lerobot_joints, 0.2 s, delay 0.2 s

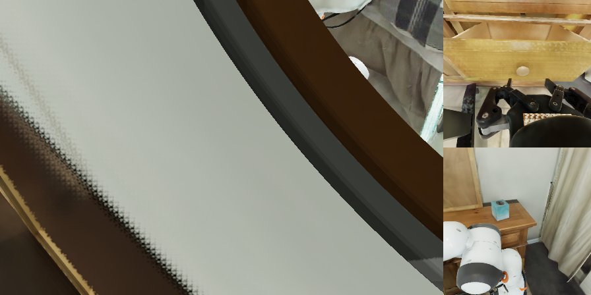R joints -37 75 4 -109 77 126 -4, 379 -32 -363, 31 79 -53, 93 -36 1, 87. Camera 92 817 752, 30 -58 -76, -89 -45 0
{"j1.pos": -37.1, "j2.pos": 74.8, "j3.pos": 3.5, "j4.pos": -109.0, "j5.pos": 77.1, "j6.pos": 126.2, "j7.pos": -3.7, "grip.pos": 100}

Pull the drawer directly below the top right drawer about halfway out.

{"j1.pos": -38.1, "j2.pos": 71.0, "j3.pos": 3.2, "j4.pos": -112.9, "j5.pos": 75.5, "j6.pos": 124.3, "j7.pos": -3.2, "grip.pos": 99}
